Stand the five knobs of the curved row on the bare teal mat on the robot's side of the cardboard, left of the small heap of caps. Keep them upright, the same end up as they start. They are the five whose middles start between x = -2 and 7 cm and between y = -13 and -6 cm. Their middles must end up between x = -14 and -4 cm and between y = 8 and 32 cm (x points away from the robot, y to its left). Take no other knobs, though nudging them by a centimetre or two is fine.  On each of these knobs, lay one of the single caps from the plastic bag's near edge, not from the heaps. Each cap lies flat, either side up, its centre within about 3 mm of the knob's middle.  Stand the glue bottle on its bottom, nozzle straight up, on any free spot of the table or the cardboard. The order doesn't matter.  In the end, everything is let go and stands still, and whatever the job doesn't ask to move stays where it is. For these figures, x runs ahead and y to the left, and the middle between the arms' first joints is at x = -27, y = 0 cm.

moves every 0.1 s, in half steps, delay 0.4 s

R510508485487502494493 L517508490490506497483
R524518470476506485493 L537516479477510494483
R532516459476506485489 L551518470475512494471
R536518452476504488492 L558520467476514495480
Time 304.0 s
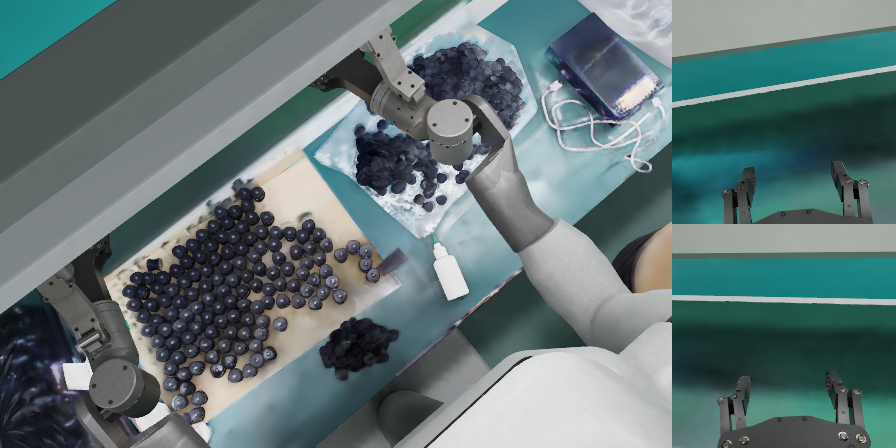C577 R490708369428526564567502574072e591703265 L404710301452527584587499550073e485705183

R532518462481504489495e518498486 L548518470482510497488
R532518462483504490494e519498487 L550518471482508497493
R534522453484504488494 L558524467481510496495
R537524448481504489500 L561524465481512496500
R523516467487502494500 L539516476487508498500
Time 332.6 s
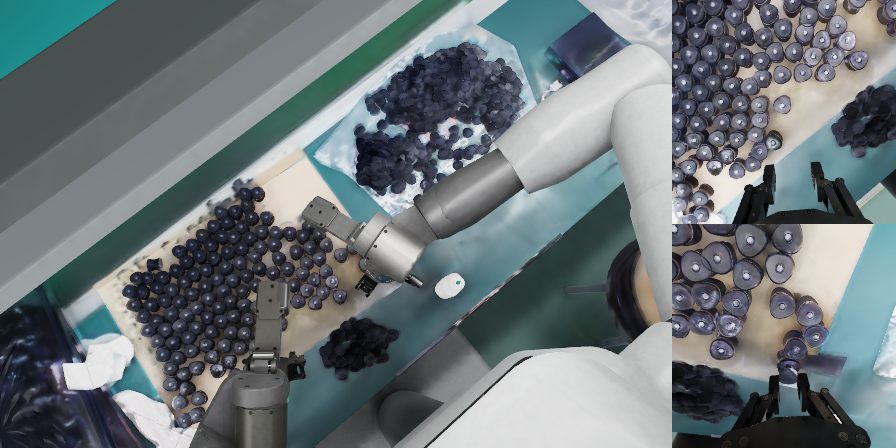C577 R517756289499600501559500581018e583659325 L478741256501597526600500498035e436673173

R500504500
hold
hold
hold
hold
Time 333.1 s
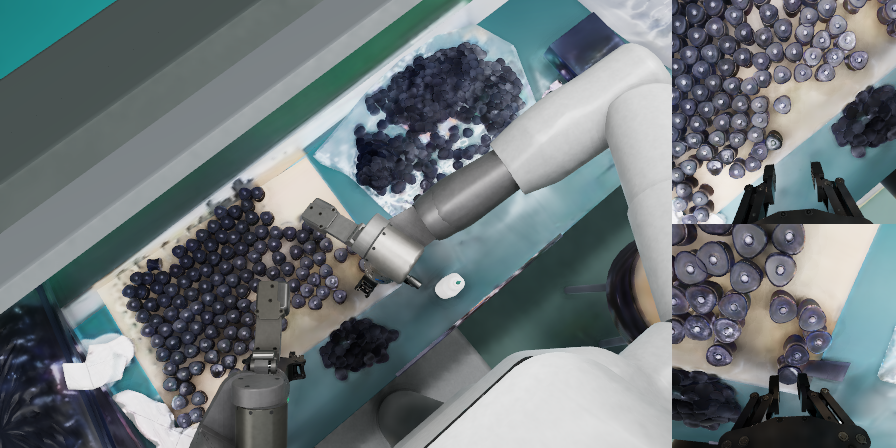C577 R517758289500600500559500581018e582659325 L478741256501597526600500498035e436673173

hold
hold
hold
R500500500500500500514
R500500500500500500509
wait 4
R504480505 L514504512500496500500
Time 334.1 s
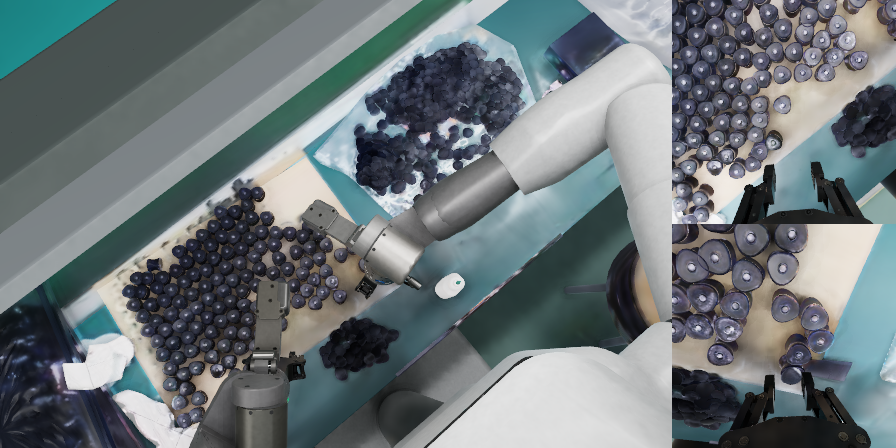C577 R517758288499600500559500581026e582658325 L478741256501597526600500498035e437674174

R505462506500502500500 L527506524499490502500
R516462529500510500500 L545510537498488499500
R531472549499514502500 L555510544498486499500e505520582
R528484544502512501500 L541508532498490499500e495498570
R528494540502512501500 L534506531500492500500
R535500547499516502500 L539510538498488499500
R542502559500518500500 L550510543497488500500e493466610
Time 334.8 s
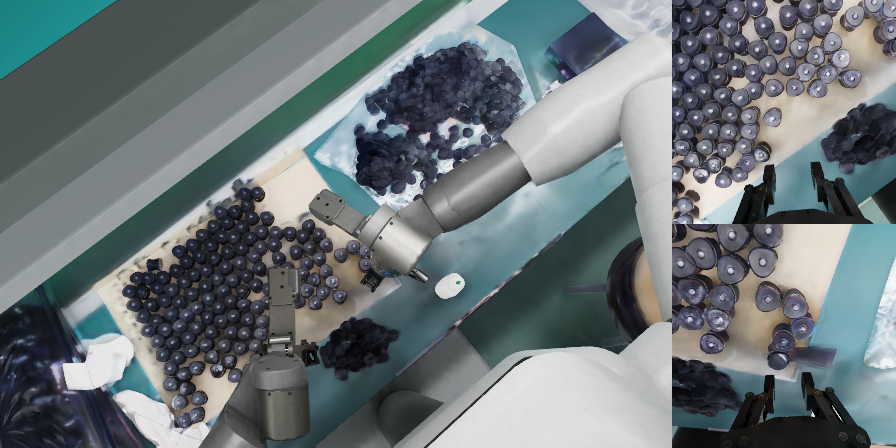C577 R522752293501600500564500577026e588655326 L485743262498597525600500508035e438677184

R540502561500518500500 L545510544498488503500e500460615
R540504561502518501500 L544510546500488503500
R542504562502518501500 L545510544499486502500
R537512551500518500500 L550512543497486500500e533476592
R532520545500516500500 L547510548499486502500
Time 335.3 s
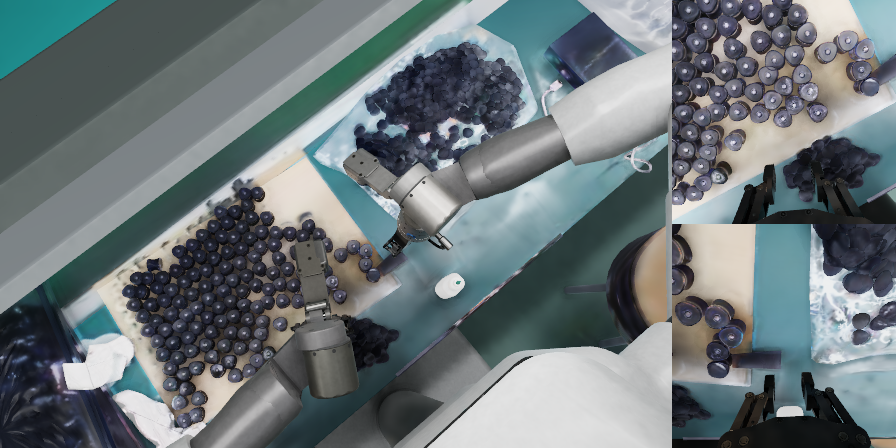C577 R531752305500600499574500568026e600650325 L496745271496597523598499519035e439674206

R526522536500514500500e524512487 L543510543499488502500
R516512519500508500500e517514490 L527506521500494500500e522482545
R508514506500504500500 L520508517500494500500e518482537
R505516503500504500500 L518512520499494502500
R504516505 L525512520499494502500
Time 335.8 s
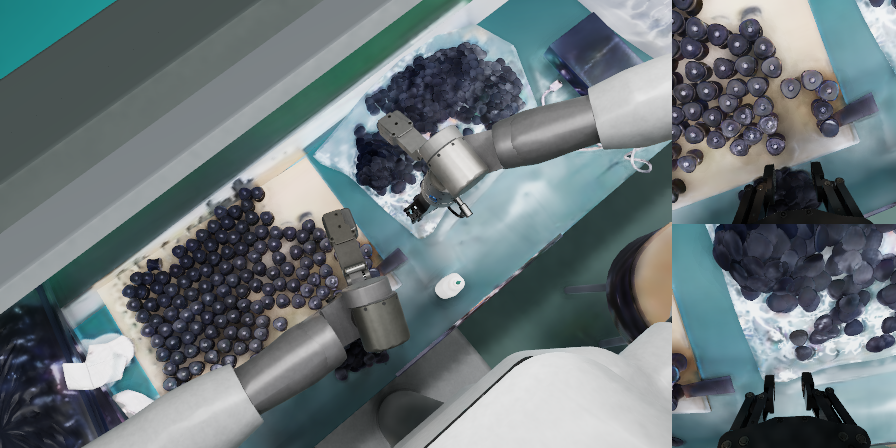C577 R540756318500600500583500556026e609648323 L508748282494598521595499532035e446670226

R500514503500502500500 L521512515499494502500
R502512501 L517510510
R501506498e505514493 L511510508498496499500e511492515
Re507514493 L508512506e510490514
L504510508
